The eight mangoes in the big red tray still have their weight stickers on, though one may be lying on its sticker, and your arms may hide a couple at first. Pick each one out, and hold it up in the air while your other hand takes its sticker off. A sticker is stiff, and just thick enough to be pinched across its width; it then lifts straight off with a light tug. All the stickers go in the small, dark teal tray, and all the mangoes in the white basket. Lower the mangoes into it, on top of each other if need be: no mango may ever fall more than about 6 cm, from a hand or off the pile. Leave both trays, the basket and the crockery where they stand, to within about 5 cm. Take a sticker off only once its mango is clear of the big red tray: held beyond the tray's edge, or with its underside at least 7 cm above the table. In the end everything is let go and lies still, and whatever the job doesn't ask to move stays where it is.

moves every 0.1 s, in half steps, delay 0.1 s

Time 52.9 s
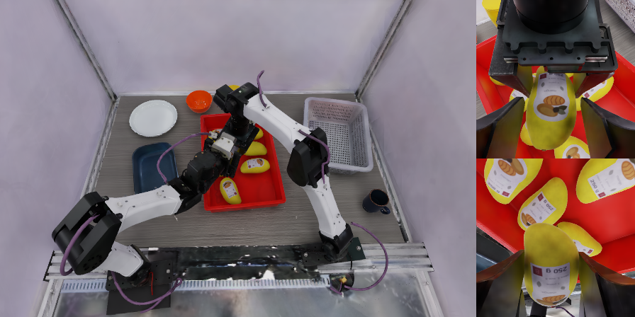C558 R500700376495599510588509453055 L499689370545525586587509452062

L500502500500498502460
L500500500500500502460
L499504498498500501460
L499506498498500501460
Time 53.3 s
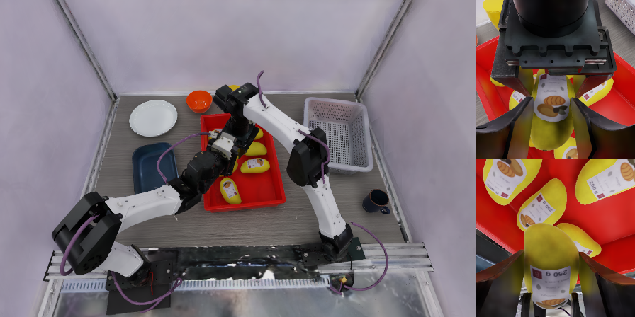C558 R501700376496599510588509453055 L499688370545524586587509452041

L500504498498500501460
L499504498
L499504498
hold
hold
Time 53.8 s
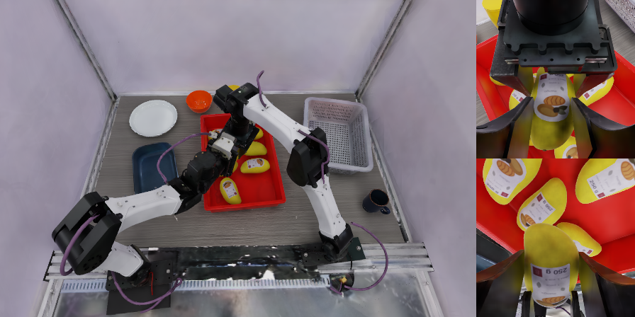C558 R500700376495599510588509452055 L499689370545525586587510452041

hold
L502490500
L504480501
L502468499
L501456496
L491446479
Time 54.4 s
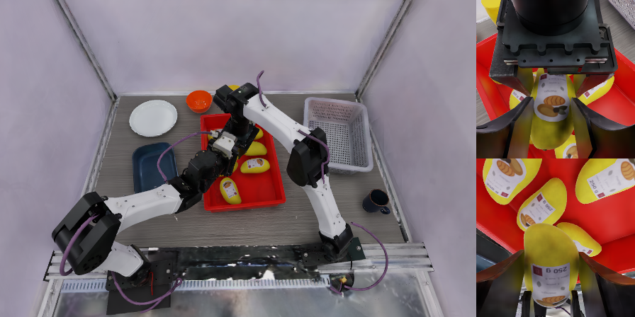C558 R500700376495599509588509452055 L499689370544527585587510452041

L484436465505498495490
R505500505 L478430449506498493490
R508500510 L471434441506498493490
R504500507 L475460461503496497490
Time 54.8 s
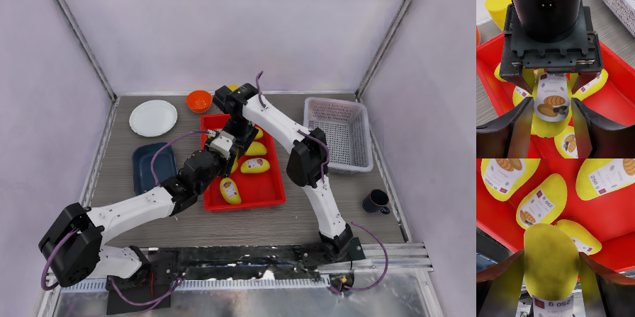C558 R500700375495600509588508453055 L497681365545527585587510451041

L481486479
L489502495
L494504500
R496498499
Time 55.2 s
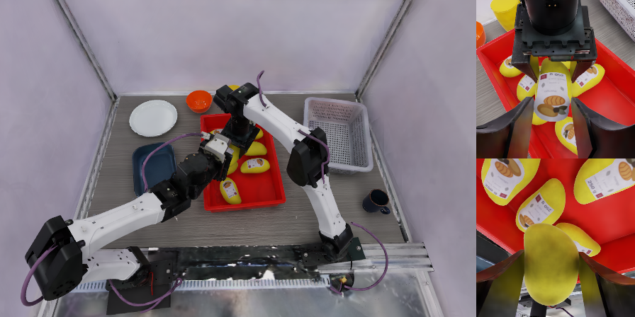C558 R501700376496599510587508452055 L495679361544528585587510451041

L500494502505498495490
L500494502505498495490
L501490502505498495490
L505482503506500493490
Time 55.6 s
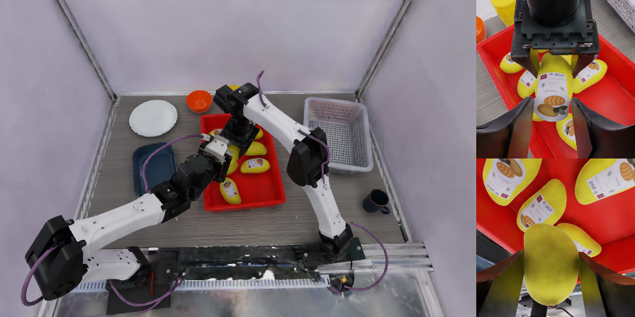C558 R501700376496599510587509452055 L494681360543529585587511452041

L505480505506500493490
L503484503503500495490
L501490502
L502494500
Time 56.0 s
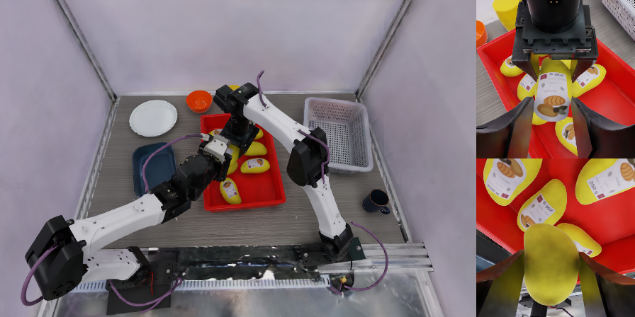C558 R501700376496599510587509452055 L495679361544526586588510453041

L500494500
L500496500
L500496500
L500496500
L500496500
L500496500
L500496500
L500496500
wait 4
L477504502495502503490
L453508507493502504490
R523498506 L402520514484504506490
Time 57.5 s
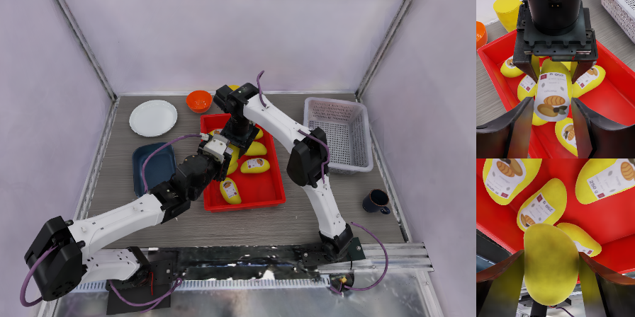C558 R501700376495599510587509452055 L493678361544526586588509453041

R547496512502496499490 L364534517477506511490
R592494527503492497490 L344556514469512515490
R629486547507490498490 L347578503462518519490
R650486558509486498490 L359600494456526520490
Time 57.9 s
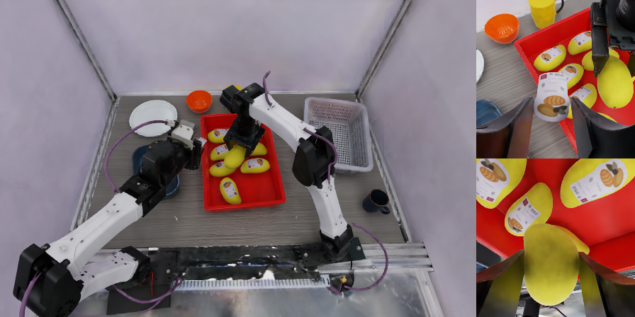C558 R511700377497600508589506454055 L466675369537531588591506460041

R659488558509482496490 L369606490454530517490
R651490554509478496490 L387606490458532512490
R648496551508474494490 L403604494463534509490
R648498551506474493490 L432610491469532507490
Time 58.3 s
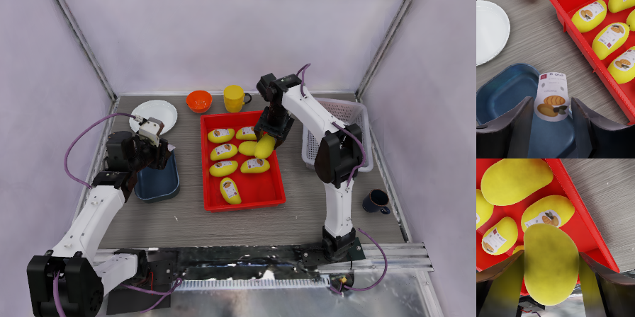C558 R534697384498599511590507457054 L443687370535548580591505458041

R650498550506474493490 L451610490474530504490
R653498549506474493490 L474612489481526503490
R653494549506472493490 L484618490485522502490
R653494549506472493490 L495626488487518501490
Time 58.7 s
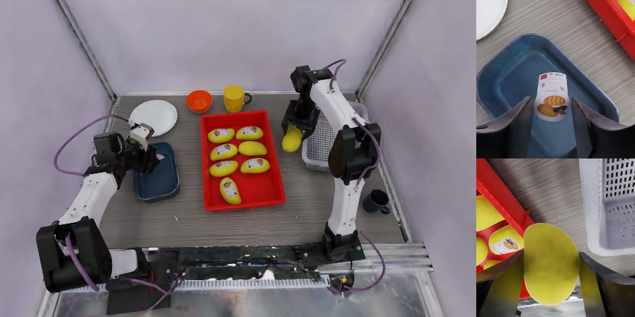C558 R561697392500599512593505464054 L432703371539560570587501451041

R652494552508472494490 L497632487489516501490
R648512551508472494490 L500608490494514500490
R645542547502472492490 L501580494498512500490
R595594526498474493490 L503546495502510499490
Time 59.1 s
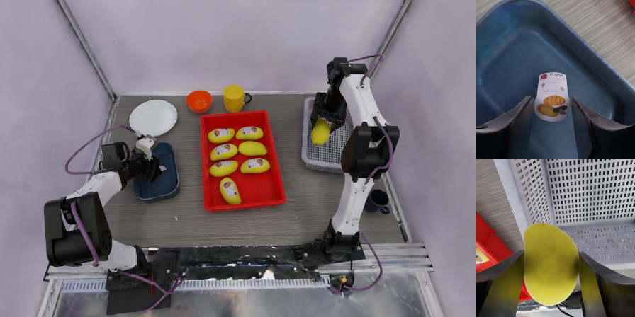C558 R583694397501598518596504472054 L431718370541565565585499448041

R546630516500476494490 L506528493502508499490
R499644504501480496490 L507524487501508496490
R476628504505484497490 L508526484497508495490
R483588529517490498490 L511530480495508495490
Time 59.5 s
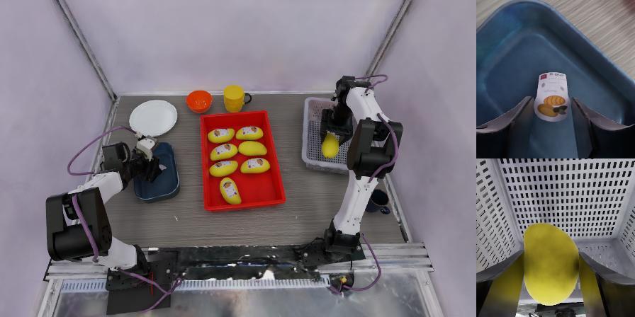C558 R591713393502600509598500480054 L430718372540563567585502447041

R492566541521496497490 L512530478495506497490
R500548541519498499490 L511528480493506496490
R501540535515500498490 L507518487497504497490
R501526529511500499490 L503506497
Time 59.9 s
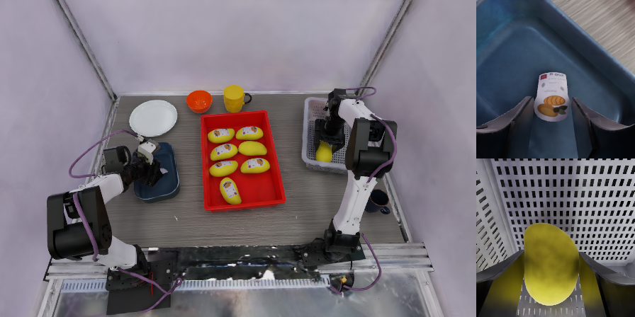C558 R589724395502599515599501483054 L432722369543564564584499445041

R501520521506500500490
R500516515
R500516510
R500516508
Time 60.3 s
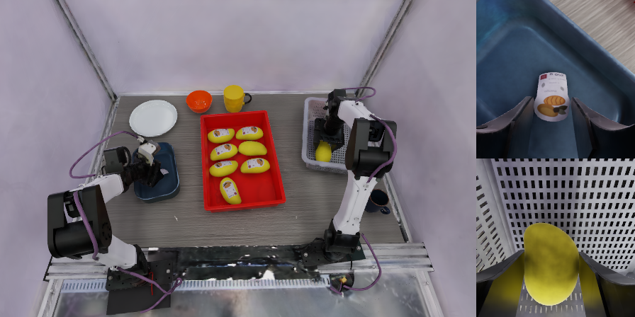C558 R590725396502598518599501483054 L432722369544563564583499444041

R498516508
R499516506
R499516504
R500516500
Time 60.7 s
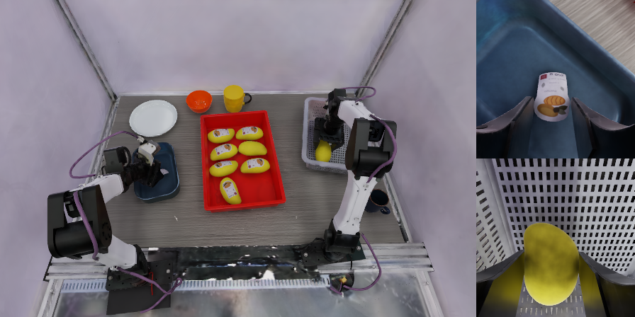C558 R590725397502598519599501483054 L432722369544563564583499444041

R498514500
R500506500
hold
hold
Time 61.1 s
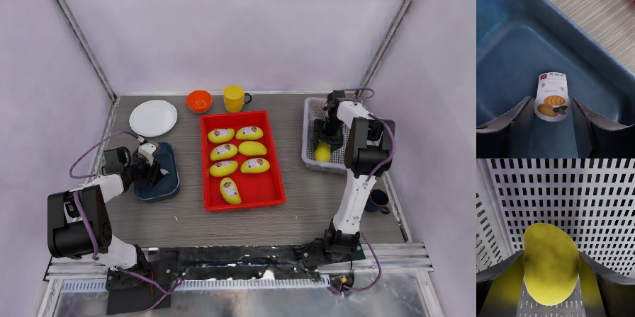C558 R590727397502598517599501483054 L432722369544563564583499444041

hold
hold
R500498500502500500514 L500498502500500500518
R500498502502500500512 L500498502500500500518
R500498502502500500511 L500498502500500500517
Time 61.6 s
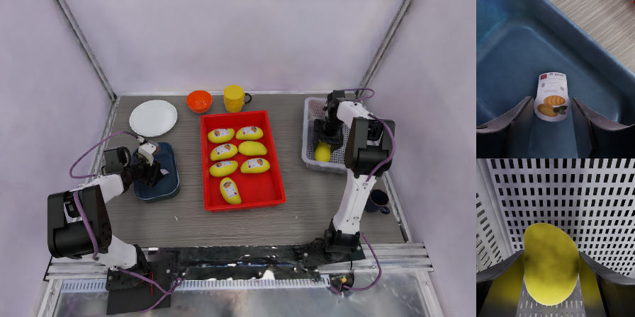C558 R590727397502598518599501483065 L432722369544563564583499444056

L500498502
hold
hold
hold
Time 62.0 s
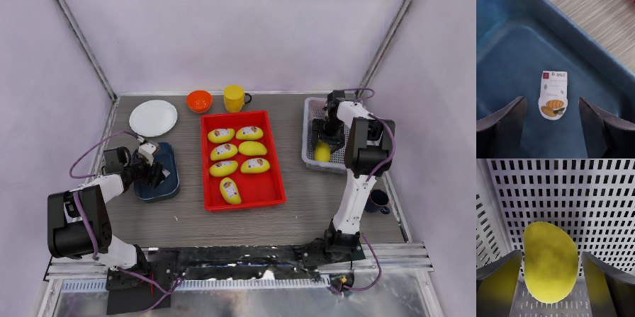C558 R590727397502598518599501483066 L432722369544563564583499444058

R500472498 L500478502
R500446498 L500456502
R500394498 L503426503
R500342500 L506394508507502498500
R484318492502496500500 L526388511515512489500
R466318471500490502500 L550400506519520482500
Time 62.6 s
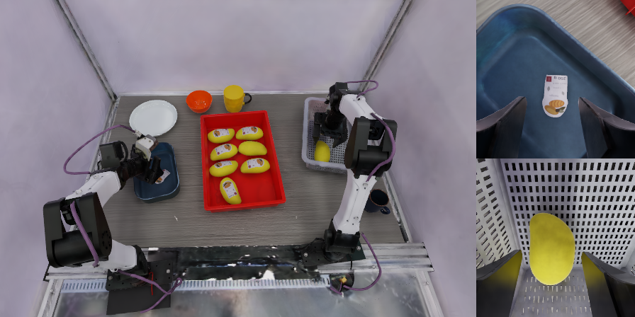C558 R590713401502598521599501483066 L432710371544560567583502444058

R414372433493482504514 L571422503523528473500
R372426408486474505514 L583430506527534468500
R343466395486470507510 L574436510528530472500
R336484397488472507500 L564446510525526475500
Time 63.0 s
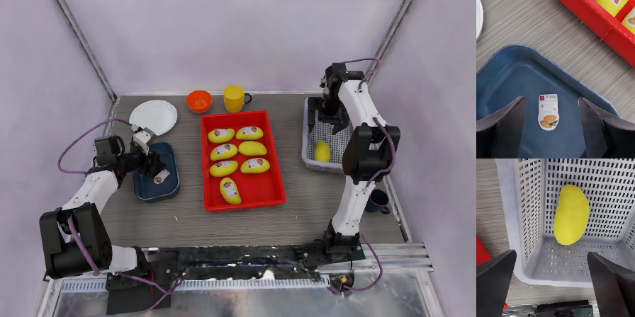C558 R574697394499598521600502498079 L439701372558548566576499435058

R344488405490478508500 L545464503517518484500
R350488415494482507500 L531476500511512490500
R353488420494484507500 L521486497506508493500
R352490417494484507500 L518492494503506495500
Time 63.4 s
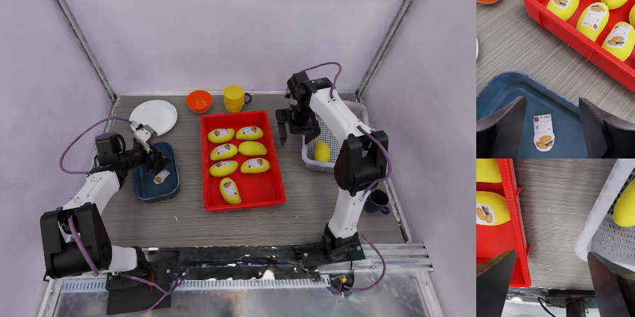C558 R551697383493598517599504514079 L443697374563541566572499431058

R353492420496484507500 L516494494503504497500
R353494420496484507500 L514496493
R354498426496484507500 L512494495
R354502434496484507500 L507492498
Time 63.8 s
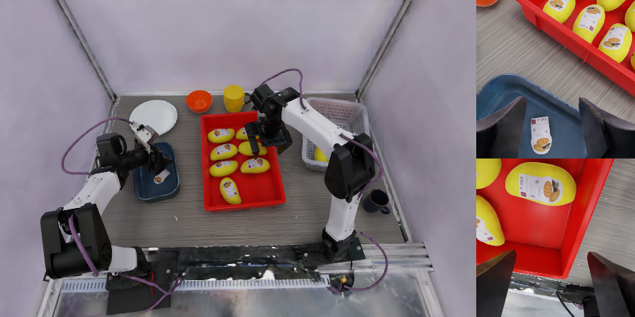C558 R526697370488598514595507529079 L444697373565539565571499430058

R357520446496484507500 L502494500
R364540449496484507500
R396566462497488505500
R419582478499492506500
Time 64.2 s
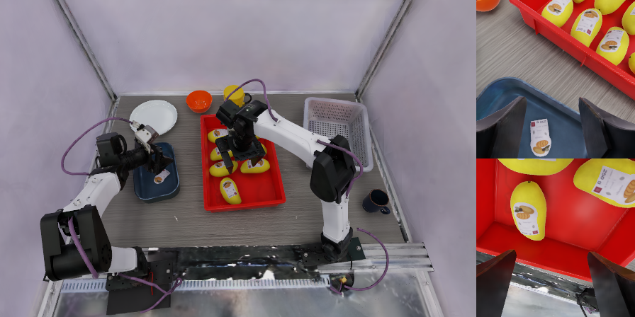C558 R505701359484598510590510542079 L445696373565538565571499429058

R451572498500498506500
R476564504
R488540507
R490522508501506502500
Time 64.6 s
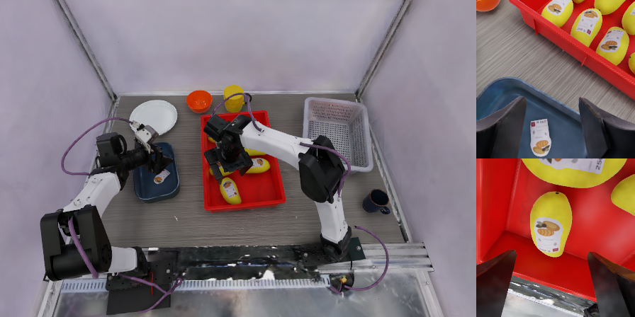C558 R497711356481598509588513546079 L445696373565538565571499429058

R494514507
R499512504
R502514500497506497500
R504512499497504497500
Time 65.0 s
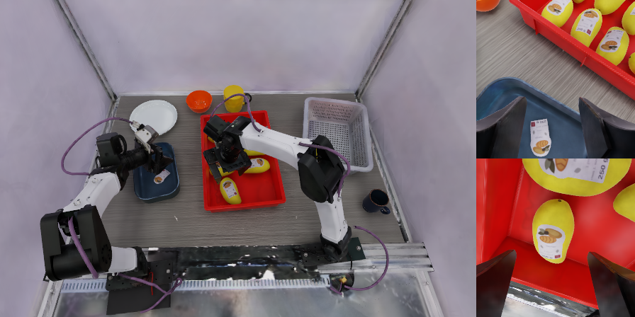C558 R496711357479597510588514546079 L445696373565538565571499429058

R502512499
R502510499
R502506499
R502504499
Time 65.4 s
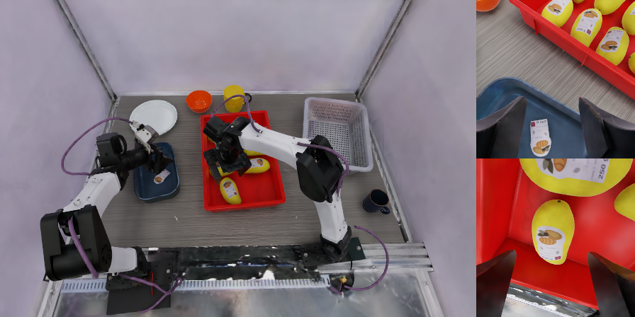C558 R496712357480598509589514544079 L445696373565538565571499429058

hold
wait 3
R498520500503502505500
R496542501504504507500
R494554500504504507500
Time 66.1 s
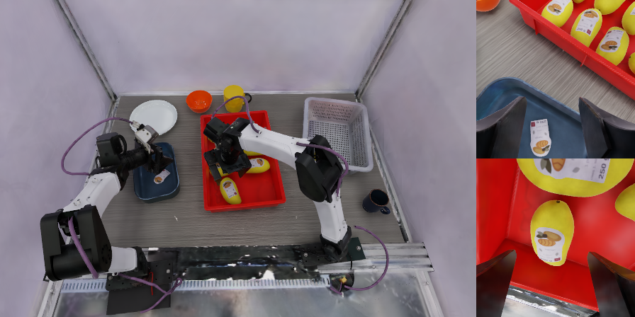C558 R497715356481598509589513544079 L445696373565538565571499429058

R484542506508502510500
R472530514509502513500
R472532512508500510500
R477532509506500508500
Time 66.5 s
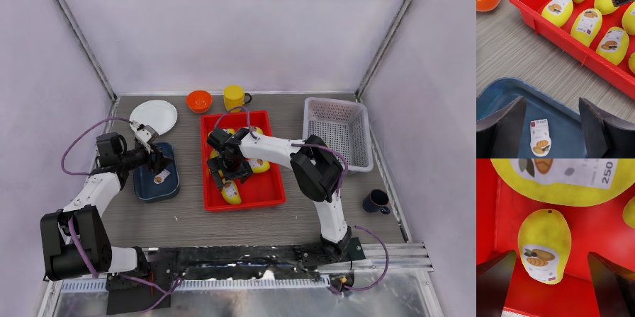C558 R497723355480598509589514543079 L445696373565538565571499429058

R480534505505500505500
R485524502
R485510502
R486500505
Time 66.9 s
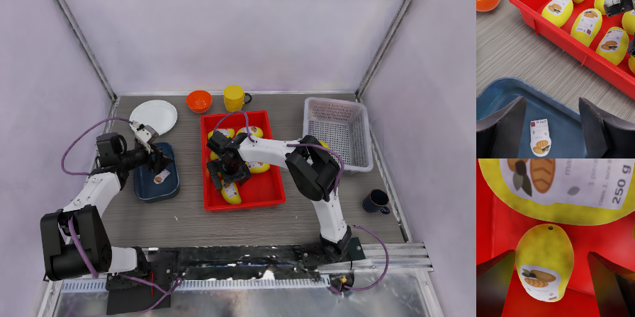C558 R496728356479597510589515542079 L445696373565538565571499429058

R489498503
R491498502
R493498502
R494498500
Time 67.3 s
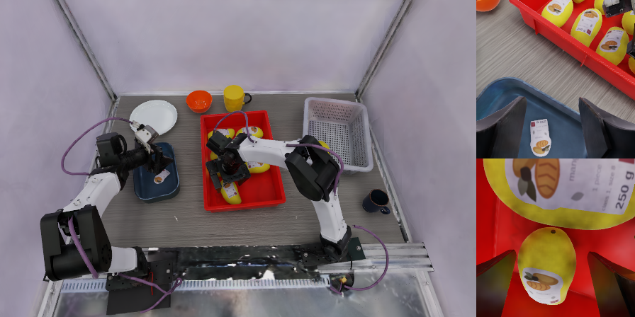C558 R495728356478597511589515543079 L445696373565538565571499429058

R496498501
hold
hold
hold
